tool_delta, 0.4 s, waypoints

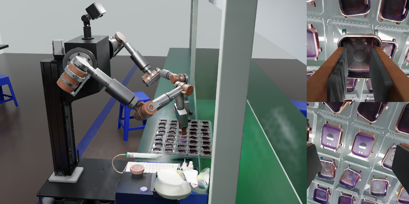R 173 786 1678, 13 98 13, 15 11 -98, 67. L 198 810 1846, 1 99 -12, 0 -12 -99, 19. Camera 874, 0 34 94, 100 0 0

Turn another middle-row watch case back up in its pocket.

R502490477529527431499 L475573472432496510511
